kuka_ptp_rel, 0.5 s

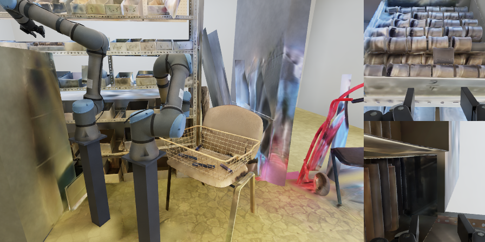R joints -68 -138 -100 41 106 -96, 765 7 325, 75 60 -28, 22 17 96, 42. L joints 36 -78 -76 -110 28 82, 78 757 826, 69 55 -47, 63 -78 0, 50. Camera -669 -865 647, 82 49 -29, 52 -86 0

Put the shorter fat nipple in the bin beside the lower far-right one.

R: PTP_REL {A1 -6.43, A2 13.00, A3 -17.52, A4 -9.91, A5 3.96, A6 -9.39}
R: GRIP(42.6)
L: GRIP(49.6)
